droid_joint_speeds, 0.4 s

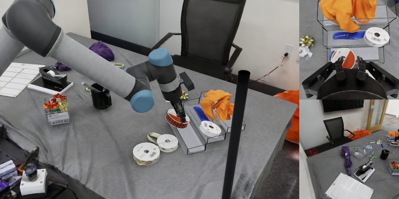R joints -225 -46 85 -148 -88 -5, 645 -451 78, 25 -20 -95, -64 -77 -1, 50. Camera -243 -936 837, 67 48 -56, 58 -81 0

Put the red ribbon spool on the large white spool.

[0.00, 0.02, -0.01, -0.02, 0.00, 0.00, 0.41]
